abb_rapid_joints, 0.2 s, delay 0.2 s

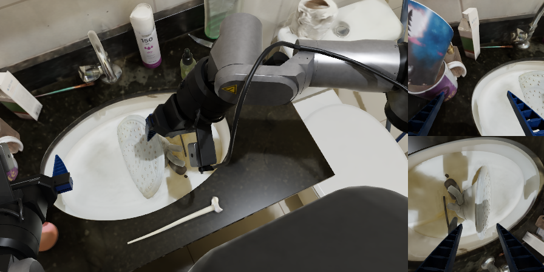R joints -70 -52 62 -98 96 -60 -28, 422 -19 50, 13 46 -88, 3 89 46, 56. L joints -7 11 7 -137 -164 -81 -88, 442 232 95, 81 -9 -58, -13 -99 -3, 101. Camera 136 19 739, 33 -15 -93, -41 -91 0
T_ROB_R: MoveAbsJ [-69.8,-52.4,62.2,-97.8,96.4,-60.1,-28.2], vmax, fine, tool0;
T_ROB_R: g_MoveTo 55.5;
T_ROB_L: MoveAbsJ [-6.5,10.5,6.6,-137.2,-164.3,-81.5,-87.9], vmax, fine, tool0;
T_ROB_L: g_MoveTo 101.0;

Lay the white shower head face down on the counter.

T_ROB_R: MoveAbsJ [-68.7,-48.4,63.7,-93.9,98.9,-58.3,-29.0], vmax, fine, tool0;
T_ROB_R: g_MoveTo 56.5;
